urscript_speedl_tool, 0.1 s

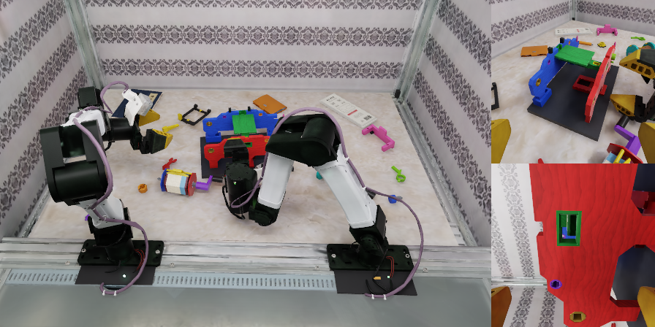R -32 728 803, -11 2 99, 3 100 -2, 93. L -221 631 807, 84 29 46, 48 0 -88, 92. Camera 820, 0 69 73, 100 0 0

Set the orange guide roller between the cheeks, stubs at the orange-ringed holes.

speedl(in_tool([-0.005, -0.006, -0.004, 0.00, 0.00, 0.00]), a=5) # right
rq_move(0) # right
speedl(in_tool([0.000, 0.000, 0.000, 0.00, 0.00, 0.00]), a=5) # left
rq_move(0) # left
